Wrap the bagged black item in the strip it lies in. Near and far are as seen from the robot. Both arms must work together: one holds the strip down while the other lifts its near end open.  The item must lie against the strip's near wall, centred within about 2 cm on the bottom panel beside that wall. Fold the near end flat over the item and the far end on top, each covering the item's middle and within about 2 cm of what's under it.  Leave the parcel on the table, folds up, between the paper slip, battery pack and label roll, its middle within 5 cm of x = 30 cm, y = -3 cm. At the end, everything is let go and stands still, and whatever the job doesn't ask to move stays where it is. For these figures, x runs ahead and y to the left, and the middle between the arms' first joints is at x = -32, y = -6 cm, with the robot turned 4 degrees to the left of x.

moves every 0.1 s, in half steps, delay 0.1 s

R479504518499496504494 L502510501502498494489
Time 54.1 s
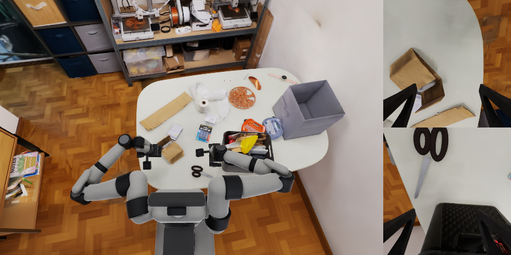C563 R534792346499600497500503600089e589704296 L443789350502600502400502497089e384732287

R454506535497490508494 L505516504505494487489
R440508545497486509490 L502524501503492484483e491490482
R437510541496486511494 L503526499503494484490e491490482
R439510542498486512491 L499522502505494485483
R441510543496486511494e470522544 L504522501503494484489
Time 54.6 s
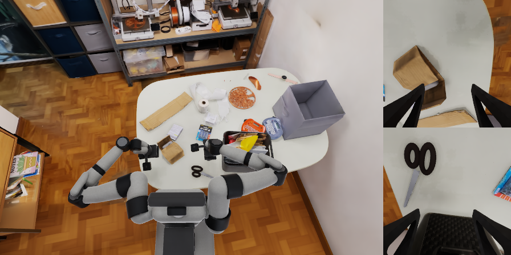C563 R525794356493600496492504600075e585709304 L443793351515599505401515492064e383732284

R439512540497486509490e467522546 L505524498503494484483
R440506545497488509494 L506522500503492484490
R437504541496486511491 L504524501503492484484
R440504545499486510494 L504524501503492484490e510544472
R440510538497486509490 L502520505505492485483e514550471
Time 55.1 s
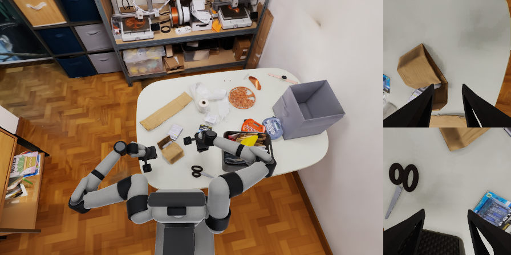C563 R512796367486599493482505598060e578716314 L444798351527596510405528487036e383737278

R436510539497486509494 L510520501505494480489
R439508542497488509491 L508520503505494480483
R437508540496486511494 L505518504504492482490
R437508540496486511490 L507516505504494482483
R438510538497486509494 L505516504504494482489
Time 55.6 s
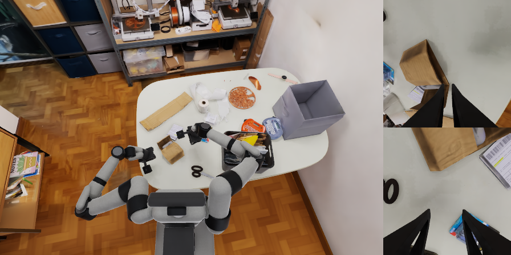C563 R499799379479597489472505596044e568723322 L445803352541590515411543482006e387747272

R437516535495482513500 L506522506506490477500e532558469
R434520532494478517500 L510528508508486471500e543570462
R436526531493478519500 L516532510507484467500
R433526527493476519500 L515526512508486465500
R454516511496484511500 L510512508507490479500
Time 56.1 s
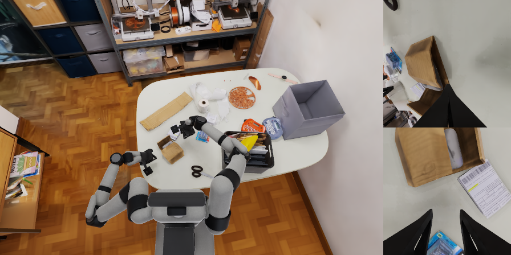C563 R486803389469593481457504590039e556731329 L447809354558578525426563477000e394760265

R457512508497486509500 L513512505504492482500
R456512516496484511500 L514512507507492481500
R455514518496486511500 L511512510505492479500
R465508503497490508500 L509508505503496486500
R470504502497490508500 L507504505503496491500
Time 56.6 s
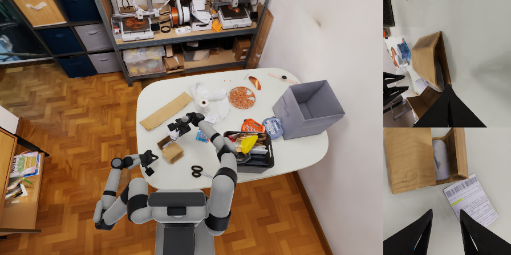C563 R478807394464590475447502585039e544736333 L449813356568566532439575474000e401767262

R476506507498490506500 L508502507506496489500
R476508507498492506500e456490512 L507504505504496489500
R472504501498492506500e458488511 L506506502501496492500
R478498507499494504500 L508504503503496492500
R477490511502494505500 L506504502502498494500
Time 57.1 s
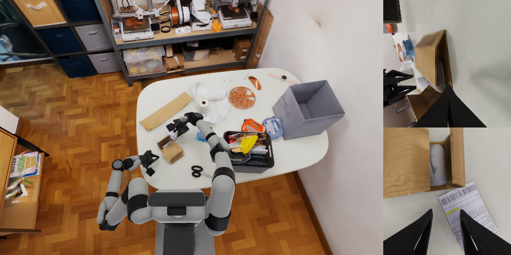C563 R475811395461588471443502582039e535735335 L450814357571560536446580474000e404770262

R480494503501494504500 L506504500502498494500
R482498502499494502500 L504502501502498494500
R485500501499494502500 L506502502502498494500
R482500498499494504500 L504502501
R485500495e478490503 L504500499
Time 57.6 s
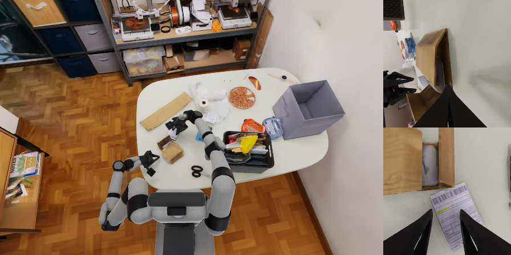C563 R473810398460587471440499580039e529734336 L450815358573557538450582474000e406772261

R490500492e487490502
R492498497
R490490505
R488490504
R491494501
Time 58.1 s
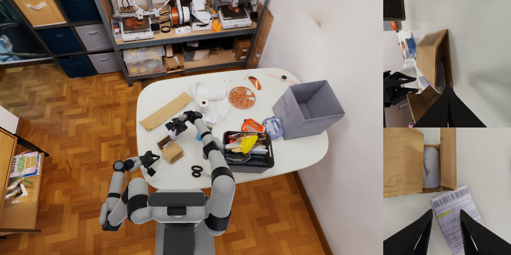C563 R472811397460586469440501580039e527734336 L451815358573556538450583474000e406772261

R496496501
hold
hold
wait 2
R486514491 L504506506
R470528483 L506510513
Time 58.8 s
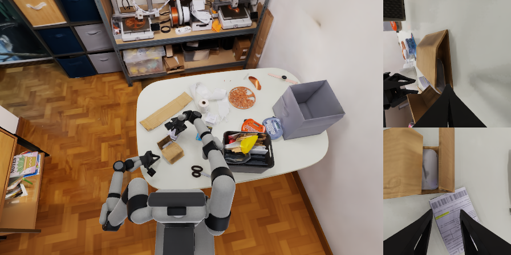C563 R471810397460586469439500579039e526734336 L451815357573556538450583474000e406772261

R465532479 L509512516
R466534475 L507504522
R479530480 L508504520
R483526481 L506504519
R492518487498500499486 L507502517
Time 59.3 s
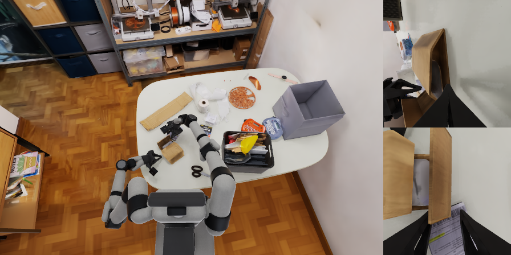C563 R464816393460586470438498579039e523736335 L453819360574556537450583474000e408774264

R500512489498500499486 L509500518
R509508486498500499483 L511500517
R515504482498502499492e514476503 L510500518
R524500492501504498488e520476503 L507500517
R527500497501504496492 L503502516
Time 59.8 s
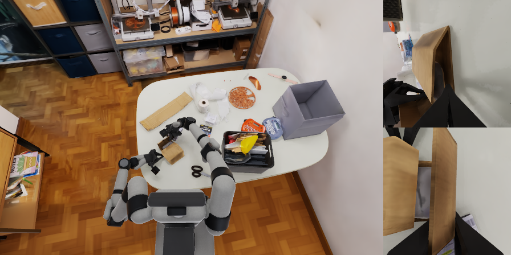C563 R463818389459586468437499578017e524735335 L456819361574556537450583474000e409775266

R521506501499504497494 L500500513
R515512501 L499500510
R510510497499502497494 L499498510
R506510494499500497495 L497498509
R505510493 L498482506
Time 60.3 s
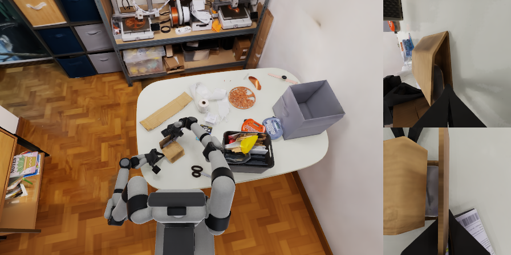C563 R466817389460587470438499579002e527733335 L458820363574556537451583474000e410775267

R502508494 L502468501
R504508495 L514452490
R504508495 L518454479
R502508494 L525456471
R502506494 L530458468
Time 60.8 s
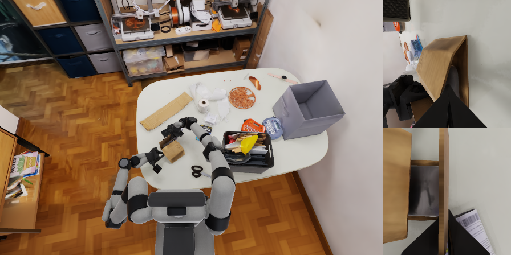C563 R466817389460587470438499579002e527733335 L460811361574556538450583474000e408774263

R502506494 L532468469
R504508495 L534476470
R503506497 L524486473
R501506496 L520488473
R507482492501504498498 L490496473e507500475
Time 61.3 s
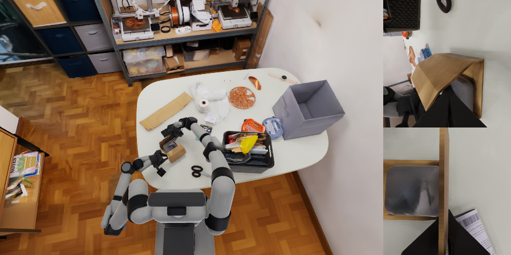C563 R466818389460586470439499579002e529733335 L468804354574556538451583475000e409773256

R510458489501508496498 L468500472498504499500e499494478
R520446492515510505498 L451498464
R521438505533514516498 L448494456498506499500
R521460505524508510498 L470496466
R525466500522510510498 L494494464
